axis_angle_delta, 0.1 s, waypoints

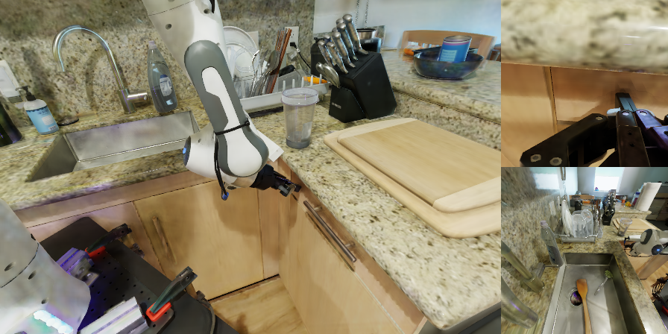R 579 -188 62, 66 -48 -57, -55 -83 7, 0. Camera 44 -436 522, 66 51 -55, 57 -82 -7

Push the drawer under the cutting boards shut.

position: 0.3 -0.3 -0.7; rotation: 0.65 -0.14 0.74 0.7; gripper: 0.0
